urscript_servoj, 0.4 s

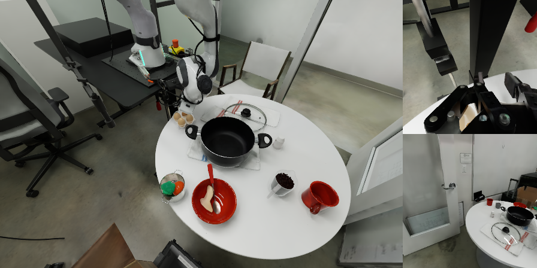R joints -8 48 -5 -132 10 135 -5, 243 -58 76, -67 22 -71, 31 95 1, 34. Camera 775 -556 631, -40 53 -75, 79 61 1
servoj([-0.1408, 0.8415, -0.0860, -2.3043, 0.1715, 2.3572, -0.0950])
rq_move(151)

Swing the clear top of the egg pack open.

servoj([-0.1287, 0.8452, -0.0958, -2.3027, 0.1742, 2.3584, -0.0989])
rq_move(150)
